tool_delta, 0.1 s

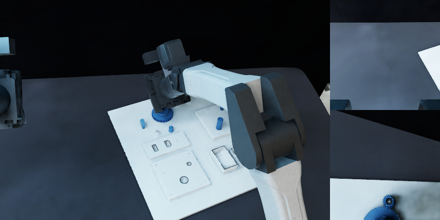R 7 669 655, -28 76 59, 90 0 43, 53. L -286 482 433, -5 67 74, 100 -1 7, 23. Camera 709, 1 72 69, 100 -1 0

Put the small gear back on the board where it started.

R496494508500500502499 L500500500500500500500
